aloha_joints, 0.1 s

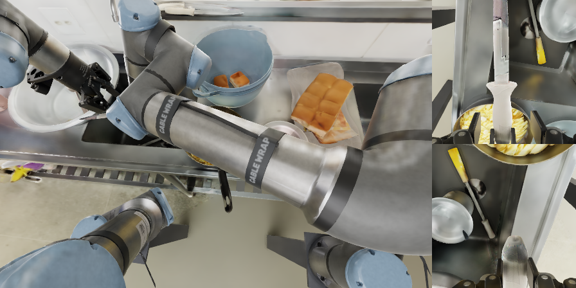R joints -25 -117 -74 -62 102 145, 390 293 256, -7 34 -94, -98 -19 0, 28. L joints -56 -71 -111 -94 76 -66, 378 367 300, 5 -26 -96, 98 19 0, 55. Camera 66 -3 763, 39 10 -91, 11 -99 -6
[-0.974, -1.233, -1.940, -1.646, 1.327, -1.160, 0.63, -0.442, -2.047, -1.298, -1.079, 1.778, 2.531, 0.32]

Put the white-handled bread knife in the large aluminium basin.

[-0.984, -1.230, -1.947, -1.638, 1.325, -1.170, 0.63, -0.438, -2.063, -1.276, -1.086, 1.777, 2.538, 0.00]
